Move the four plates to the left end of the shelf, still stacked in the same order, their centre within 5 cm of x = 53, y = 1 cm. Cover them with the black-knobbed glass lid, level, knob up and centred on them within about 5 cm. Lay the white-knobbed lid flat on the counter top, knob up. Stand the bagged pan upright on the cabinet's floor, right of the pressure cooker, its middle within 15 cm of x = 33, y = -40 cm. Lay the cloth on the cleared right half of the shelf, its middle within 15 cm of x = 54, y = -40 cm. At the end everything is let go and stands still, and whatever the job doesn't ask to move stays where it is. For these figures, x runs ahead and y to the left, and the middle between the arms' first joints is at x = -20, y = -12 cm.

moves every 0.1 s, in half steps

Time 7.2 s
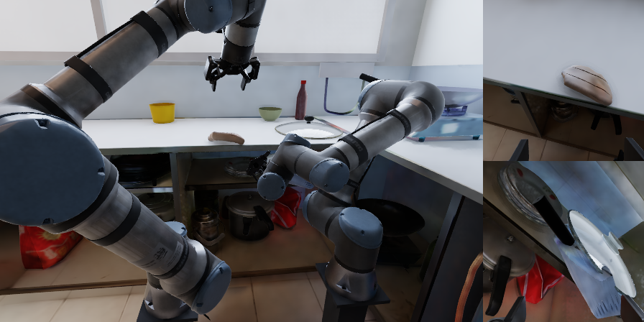C521 R533600466517534593569429513088 L489515437478576561594500534088

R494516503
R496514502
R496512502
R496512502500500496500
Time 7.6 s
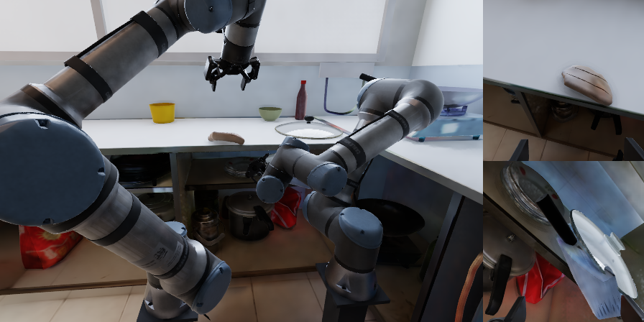C521 R532602467517533593568428513088 L489515437478576561594500534088

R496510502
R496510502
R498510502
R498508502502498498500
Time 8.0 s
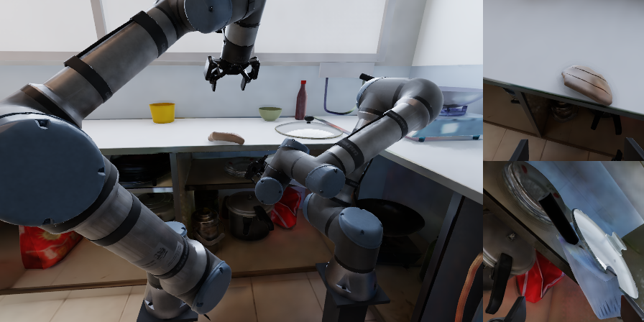C521 R532603467517533593567427514088 L489515437478576561594500534088

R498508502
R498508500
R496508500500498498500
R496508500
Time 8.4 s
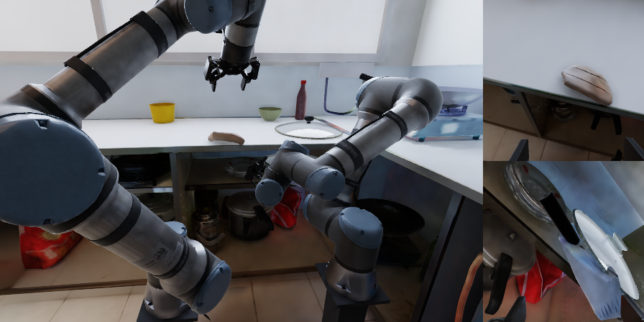C521 R532604467517533593567427514088 L489515437478576561594500534088

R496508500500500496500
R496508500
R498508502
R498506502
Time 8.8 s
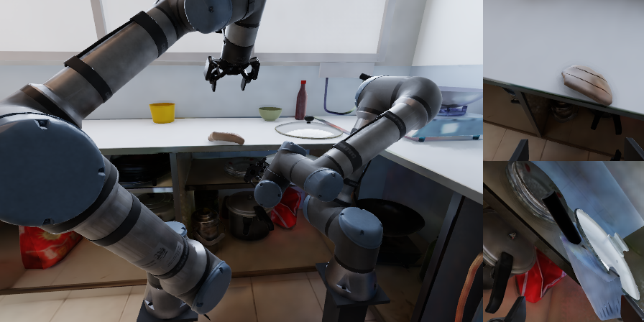C521 R532605467517533593566426514088 L489515437478576561594500534088

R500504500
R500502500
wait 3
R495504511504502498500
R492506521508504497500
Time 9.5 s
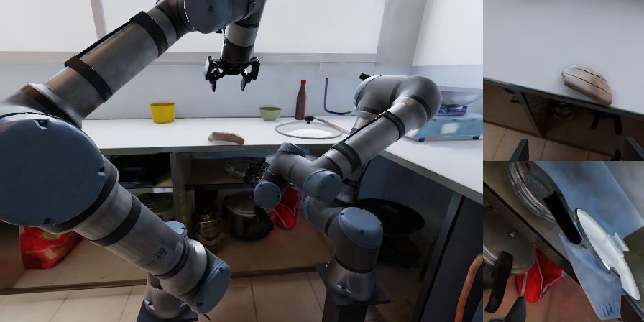C521 R531605467518532593565425513088 L489515437478576561594500534088

R488508534511508495500
R484508540513510494500
R483508542513510494500
R482508540513510494500
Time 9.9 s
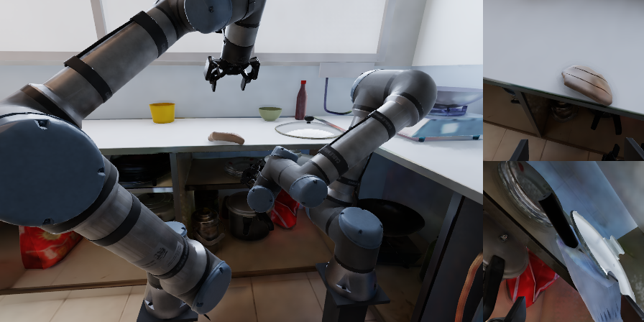C521 R530606471521528594564423508088 L489515437478576561594500534088

R483508542513510494500
R483508542513510494500
R483508544513512492500
R483510544515512492500
